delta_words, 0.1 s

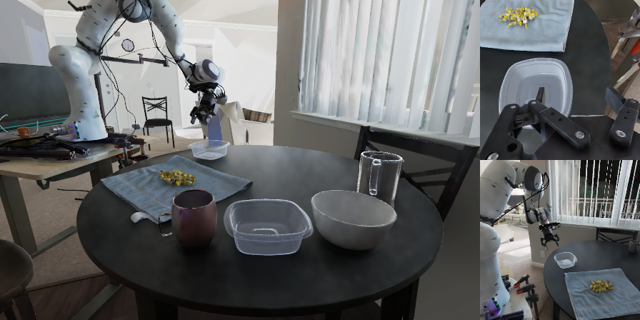R -199 171 1192, -27 71 -66, -85 15 50, 88. Camera 313, 0 29 96, 100 0 0

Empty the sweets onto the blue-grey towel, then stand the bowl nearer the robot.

R left 2 up 4 cw 1 tipleft 1 open 1
